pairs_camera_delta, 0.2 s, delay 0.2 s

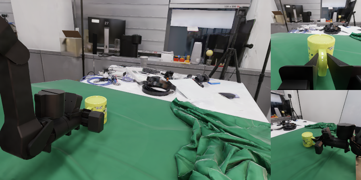R -173 78 559, 23 -14 96, 97 14 -21, 14. Camera 352, 6 -94 -34

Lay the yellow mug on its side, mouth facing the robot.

position x=-2 y=-39 z=-25 rotation rx=-12.6 ry=-2.6 rz=+4.9 grip=-14
